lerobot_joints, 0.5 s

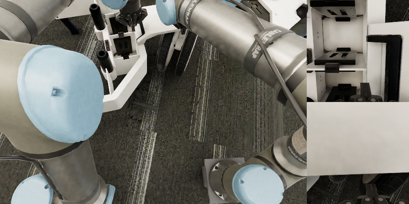R joints -64 -108 -94 -68 91 16, 588 -164 339, 1 0 -100, 18 -98 0, 0. L joints -102 -119 -81 -71 90 -22, 629 44 315, -1 0 -100, 18 -98 0, 0. Camera 81 -8 945, 31 -3 -95, -4 -100 2
{"right_j1.pos": -63.7, "right_j2.pos": -108.0, "right_j3.pos": -94.5, "right_j4.pos": -68.3, "right_j5.pos": 91.3, "right_j6.pos": 15.9, "right_grip.pos": 0, "left_j1.pos": -101.5, "left_j2.pos": -119.5, "left_j3.pos": -81.1, "left_j4.pos": -71.4, "left_j5.pos": 90.2, "left_j6.pos": -22.2, "left_grip.pos": 0}

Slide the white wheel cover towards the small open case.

{"right_j1.pos": -63.4, "right_j2.pos": -105.7, "right_j3.pos": -92.7, "right_j4.pos": -72.8, "right_j5.pos": 91.2, "right_j6.pos": 15.6, "right_grip.pos": 61, "left_j1.pos": -100.9, "left_j2.pos": -117.2, "left_j3.pos": -79.6, "left_j4.pos": -74.6, "left_j5.pos": 90.3, "left_j6.pos": -21.7, "left_grip.pos": 46}
